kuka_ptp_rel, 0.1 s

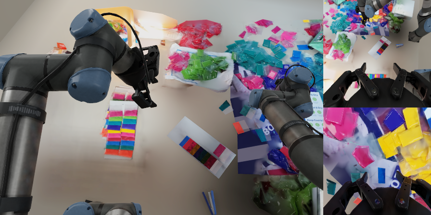R joints -83 -125 -90 -55 90 23, 671 -362 23, 0 1 -100, -30 -95 0, 87. L joints -76 -74 -95 -101 63 91, 413 150 408, 9 -44 -89, -98 -20 0, 86. Camera 62 44 996, 46 11 -88, 23 -97 0

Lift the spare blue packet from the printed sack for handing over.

R: PTP_REL {A1 -0.03, A2 -0.08, A3 -0.10, A4 0.17, A5 -0.01, A6 -0.04}
R: GRIP(48.6)
L: GRIP(53.6)
